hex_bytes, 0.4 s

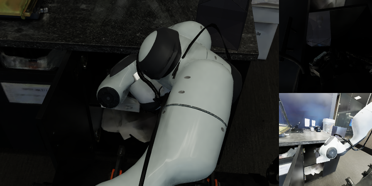R -55 1027 961, 14 55 82, -99 0 17, 22. Camera 1245, -1 77 64, 100 1 0

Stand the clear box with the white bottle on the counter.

80A7FC7FD8078037FDC10
